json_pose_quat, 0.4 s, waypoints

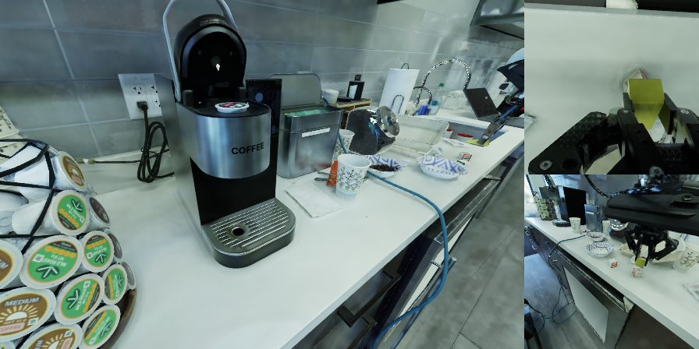R 528 -553 94, 21 1 -98, -6 100 -1, 29. Camera 349 620 361, 73 -49 -48, -55 -84 2
{"arm": {"position": [0.528, -0.553, 0.094], "rotation": [0.107, -0.030, 0.994, 0.000], "gripper": 0.029}}

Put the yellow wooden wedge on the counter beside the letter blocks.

{"arm": {"position": [0.523, -0.634, 0.062], "rotation": [0.122, -0.027, 0.992, 0.005], "gripper": 0.000}}
